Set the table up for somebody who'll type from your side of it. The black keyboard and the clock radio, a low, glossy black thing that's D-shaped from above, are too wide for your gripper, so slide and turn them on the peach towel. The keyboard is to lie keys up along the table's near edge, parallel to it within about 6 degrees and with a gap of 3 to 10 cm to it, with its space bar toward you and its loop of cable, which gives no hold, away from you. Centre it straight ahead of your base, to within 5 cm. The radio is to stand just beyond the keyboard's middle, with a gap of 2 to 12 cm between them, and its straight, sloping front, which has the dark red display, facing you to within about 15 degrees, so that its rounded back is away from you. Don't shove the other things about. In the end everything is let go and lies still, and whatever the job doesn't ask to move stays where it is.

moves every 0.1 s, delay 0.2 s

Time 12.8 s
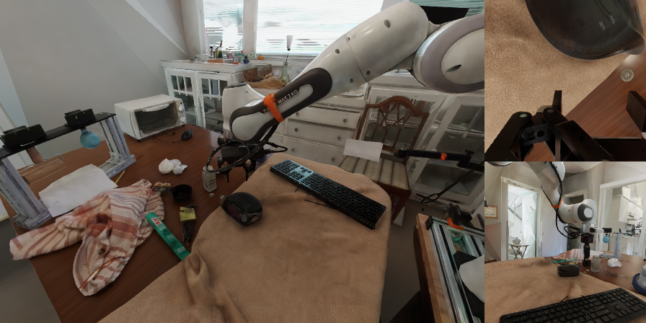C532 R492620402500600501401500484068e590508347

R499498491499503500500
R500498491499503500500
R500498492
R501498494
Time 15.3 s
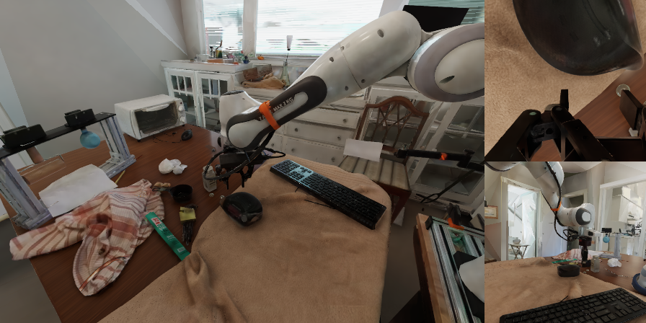C532 R490625398501600499402500479056e587512346

R490514504501497501500
R492505501502497501500
R493501497502497501500
R496500493502498501500
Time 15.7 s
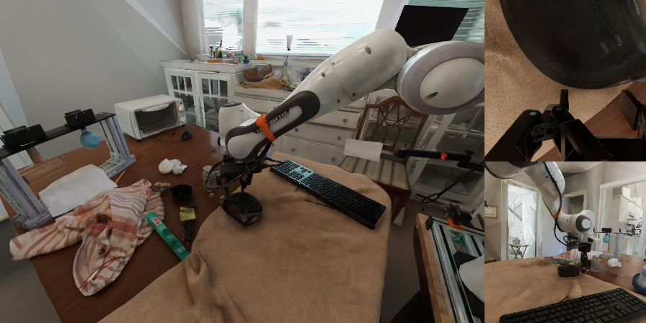C532 R490633398501600498402501478056e585517347

R496500488502491500500
R495500484502485500500
R495500481502478500500
R495500478502474500500
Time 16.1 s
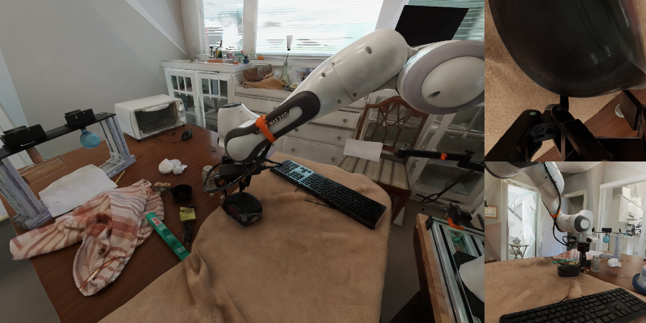C532 R488633396500600498403500477056e585516347

R497501474502472499500
R499501473502472499500
R502502473502471499500
R505502473502471499500
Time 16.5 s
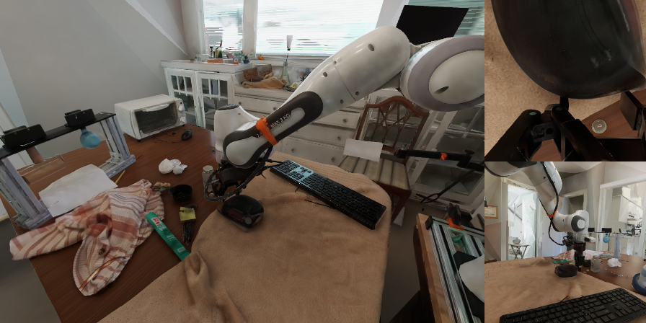C532 R486632389499600499411498454056e585515345

R507502473502471499500
R510501473502471498500
R512501474502471498500
R514501474502471498500
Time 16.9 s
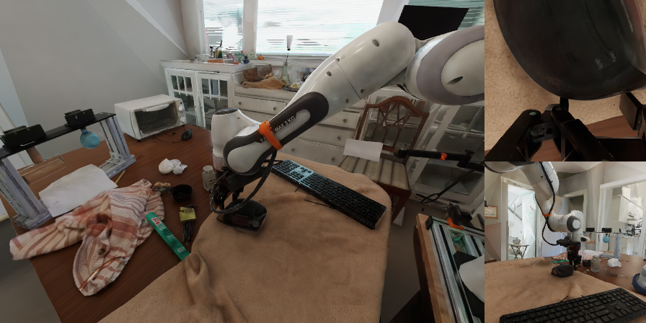C532 R485633381499600499427498432056e585513344

R517502475501471498500
R519502476501471499500
R520502478501471499500
R522501480501471499500
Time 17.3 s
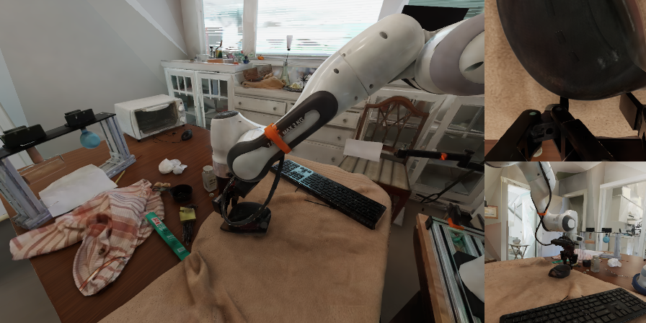C532 R486632374499600499445499416056e586509342

R525501481502471499500
R526501482502471499500
R527500483502471499500
R529500484501471499500
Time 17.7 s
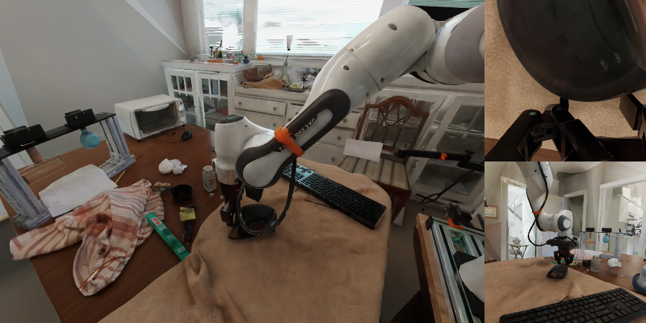C532 R490633365499600499473499404056e589505342

R530500487501471499500
R531500489502471499500
R531500492502471499500
R532500492502471499500
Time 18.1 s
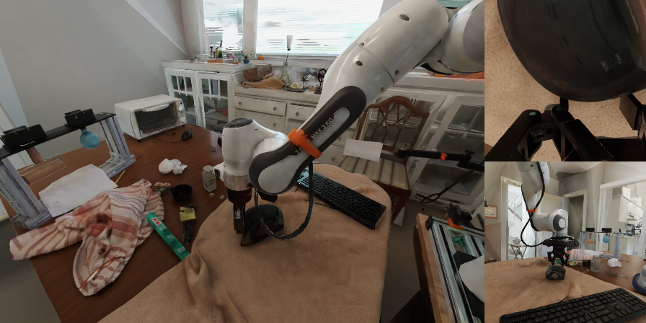C532 R495633360499600498496498400056e592501342

R532500494502471500500
R532500496502471500500
R534500501502473500500
R535500505502475499500
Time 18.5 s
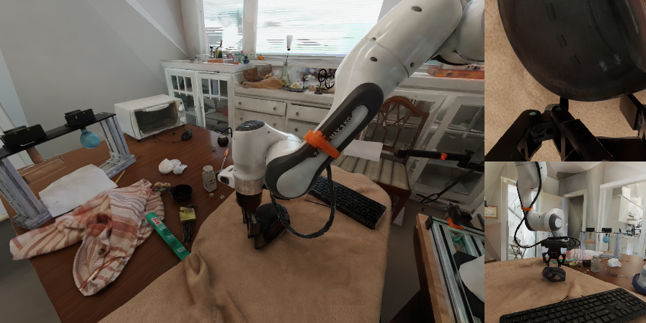C532 R503633355499600498526499403056e596496342

R533500512502482499500
R529501517502488499500
R523501519502493500500
R516501516502495500500
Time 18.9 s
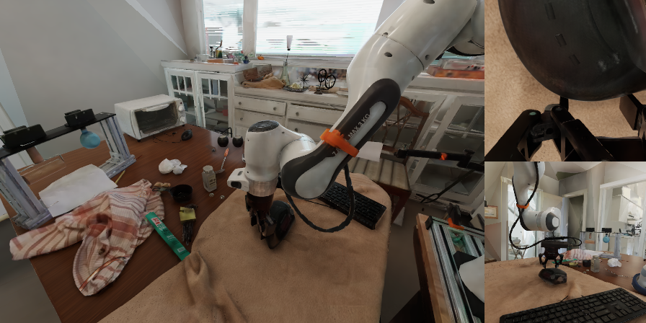C532 R511632354500600498545498411056e600492343

R514501516502496500500
R513501516502496499500
R513502517502496499500
R513503518502496499500
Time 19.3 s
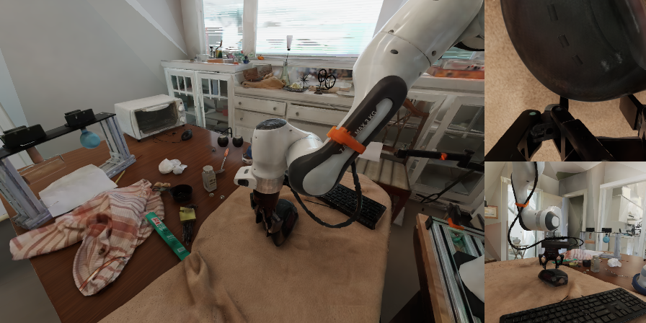C532 R514632356499600498547499412056e603490344

R513503518502497499500
R513502518502497499500
R511502516502497499500
R509502515502497499500
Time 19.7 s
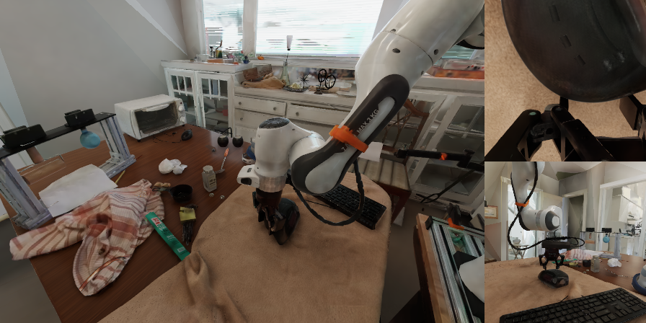C532 R516632358500600498547499412056e604490344

R506502513502497500500
R505502512502497500500
R504502512502497500500
R504502512502497500500
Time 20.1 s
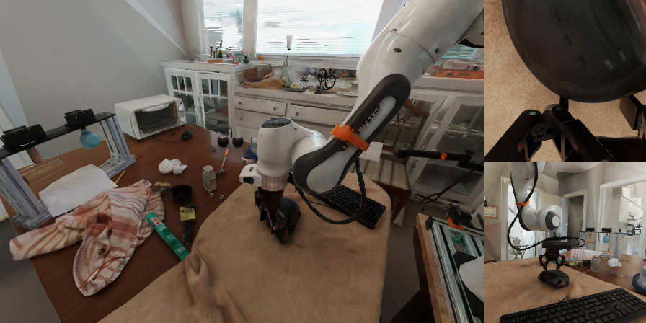C532 R518632359500600498547498412056e605489345

R504502511502497500500
R502501509
R500501506
R499500503
R497500502
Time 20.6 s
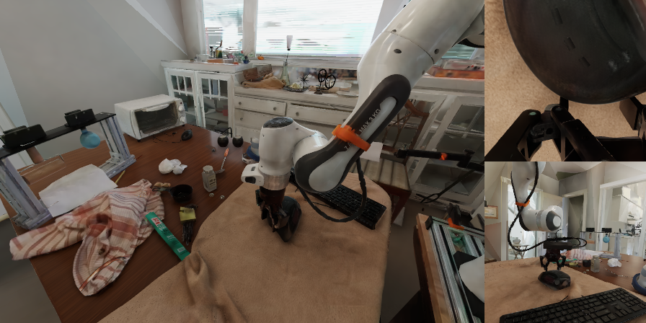C532 R519633361500600499549499413056e605489345

R497500502
R497499502
R497499502
R497499502
